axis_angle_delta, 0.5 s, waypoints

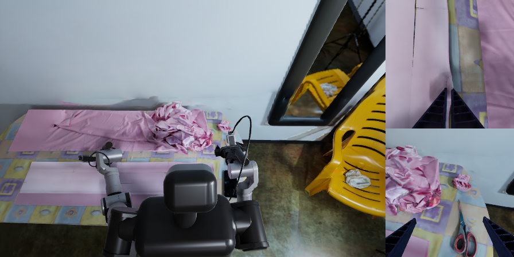R 446 -226 220, 81 11 -57, 14 -99 1, 103. L 460 543 44, 27 56 -78, 96 -7 29, 9. Camera -140 -39 1358, 52 0 -85, -4 -100 -2

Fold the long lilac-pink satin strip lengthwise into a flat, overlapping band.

left position: -5.8 0.6 8.5; rotation: 0.01 1.00 0.01 2.0; gripper: 0.0
